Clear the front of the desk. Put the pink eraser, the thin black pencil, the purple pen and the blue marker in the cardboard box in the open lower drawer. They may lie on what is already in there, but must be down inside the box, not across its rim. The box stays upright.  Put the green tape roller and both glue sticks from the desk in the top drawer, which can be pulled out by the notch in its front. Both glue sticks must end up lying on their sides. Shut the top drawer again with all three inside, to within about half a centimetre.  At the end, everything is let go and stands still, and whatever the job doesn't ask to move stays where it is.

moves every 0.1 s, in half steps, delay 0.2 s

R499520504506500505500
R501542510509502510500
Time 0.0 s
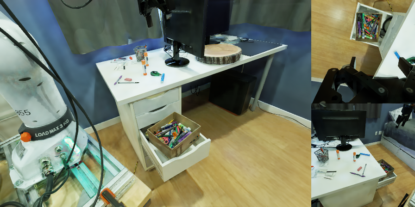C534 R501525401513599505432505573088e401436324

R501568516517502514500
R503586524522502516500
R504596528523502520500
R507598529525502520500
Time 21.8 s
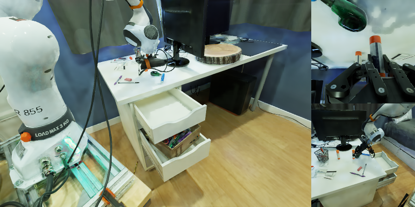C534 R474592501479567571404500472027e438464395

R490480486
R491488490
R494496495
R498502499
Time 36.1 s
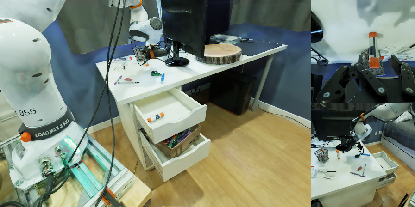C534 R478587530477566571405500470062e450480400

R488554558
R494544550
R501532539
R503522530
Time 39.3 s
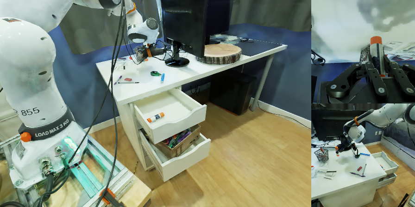C534 R474588542478567571405500470027e446489407

R499502504
R498498507
R498498509
R500498508
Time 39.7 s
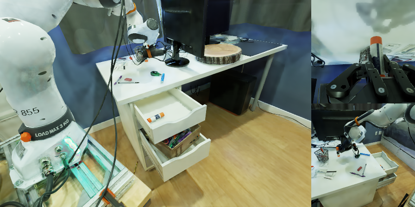C534 R474589541477568570405499470027e446488406

R502498508
R502498508
R504498505
R504498505
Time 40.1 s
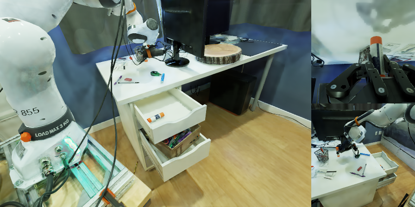C534 R474589541477567570405499470027e446488406

R504500505
R504500505
R503502503
R501504504
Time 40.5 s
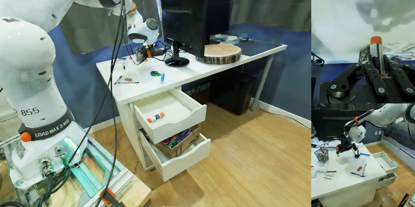C534 R474589541477567571405499470027e446488406

R505504482494506502490
R509506460487510504490
R515506431479514506490
R517504403473518508490
R515498385467520510490
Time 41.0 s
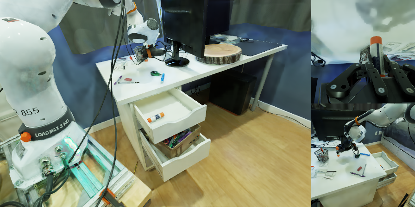C534 R475589541478567570404498472027e446488406

R512494375466520510490
R508492368464518511490
R505492365464518511490
R504492363464518511490
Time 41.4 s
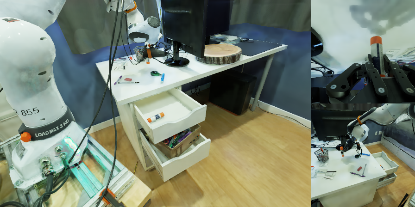C534 R479590530481573565402490482027e445481403

R504492361462518512490
R502492361462520514490
R502492363464520513490
R502492363464520513490
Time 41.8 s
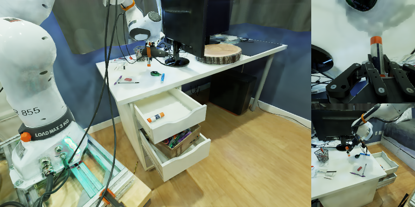C534 R482590515482581556402483493027e443472399

R502492363464520513490
R505492365464520513490
R503490365464522513490
R504490367464522513490
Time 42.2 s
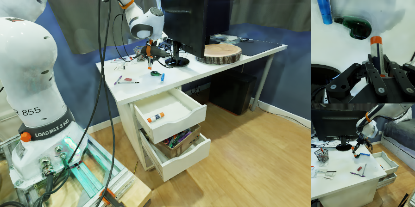C534 R484591500481587545403476504027e441466395

R504490367466522512490
R504490369466522512490
R504490369466522512490
R504488369466522512490
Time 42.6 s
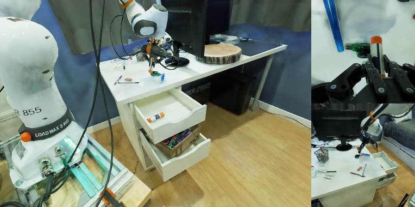C534 R487591485479591535406472517027e440461391

R502488370466522510490
R502488370466522510490
R501488372466522510490
R501488372466522512490
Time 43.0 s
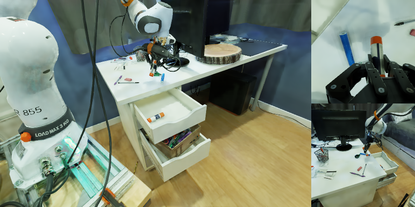C534 R490591469476594524409470530027e440457387

R503488374466524512490
R503488374466524512490
R503488374466524510490
R503492374464524511490
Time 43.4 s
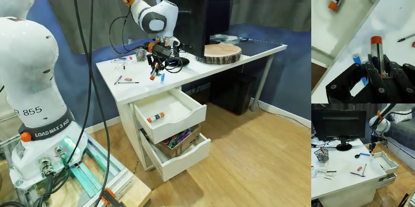C534 R492591454472595513415469542027e440455384

R502494376464524511490
R503504378462526514490
R503512378462526514490
R502528382460526514490
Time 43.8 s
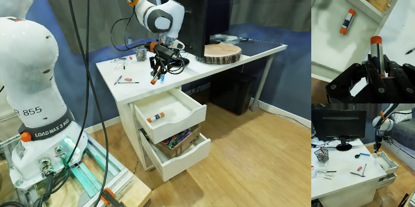C534 R494591440467595502421472555027e441454383

R504542388458526513490
R502560397458526513490
R503572407457526511490
R505580419457524511490
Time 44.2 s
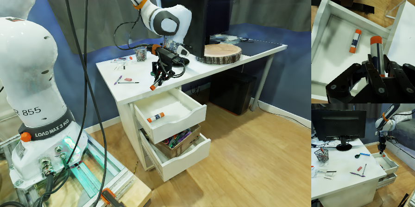C534 R494595425460591493430475567027e444456383

R507584427457524511490
R508588437457522511490
R508590443459522510490
R506592450460522512490
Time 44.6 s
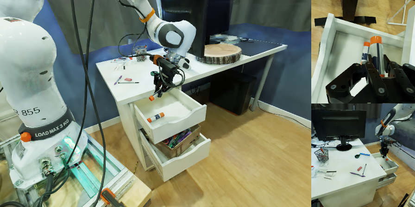C534 R493606415453587484440482578027e449463388

R503594455462522512490
R505594461466522510490
R505592467469520509490
R506566477475516508490
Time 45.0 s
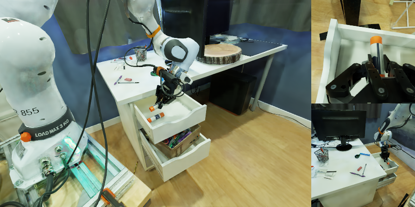C534 R492620409446581475448491585027e455476394

R507558483482512503490
R507550489486510502490
R506544492490508501490
R506538492490508501490
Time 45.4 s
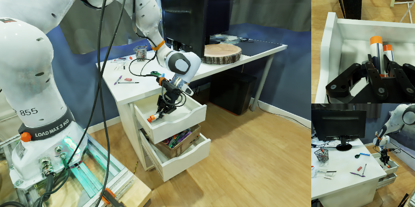C534 R492631406442577472452496587027e460487397

R506534492491508498490
R508528491491506498490
R508524491491506498490
R508522493493506496490
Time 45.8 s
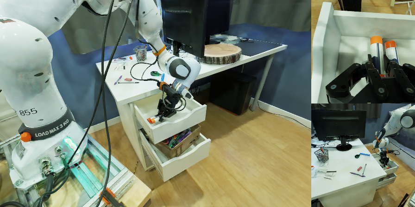C534 R492637406441576471452496588027e462492398

R508522491493508496490
R508524491493508496490
R508520491493508496490
R510516491493506496518
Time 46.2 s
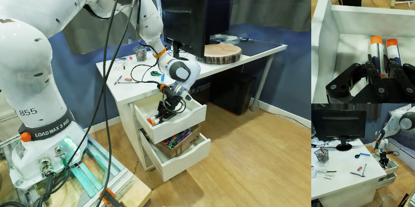C534 R492640406441575471452496588027e462495399

R510512491493506496518
R510508491493506496518
R510504491493506496511
R508504491493506496500
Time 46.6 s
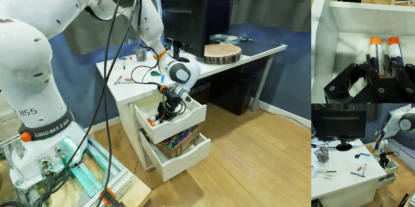C534 R492642406441575471452496588038e463497399

R508504491493506498500
R506504492495504497500
R504502493
R501500496
